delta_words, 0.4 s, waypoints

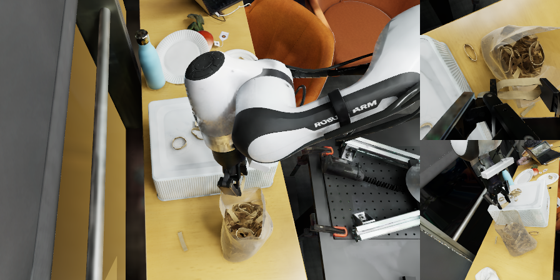R 72 729 258, 23 94 -24, -31 -16 -94, 54. Camera 1009, 0 89 45, 100 0 0

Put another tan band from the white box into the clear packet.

R right 15 down 20 near 47 tipnear 3 ccw 6 tipright 4 close 40
